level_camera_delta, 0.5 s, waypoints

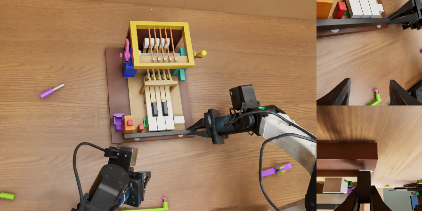R 292 805 167, -70 71 -6, 10 2 -100, 12. L 117 719 36, 60 67 44, 80 -57 -21, 44. Camera 860, 22 93 28, 97 -23 0

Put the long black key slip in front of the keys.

R500512498498500501488 L499499501500500500501
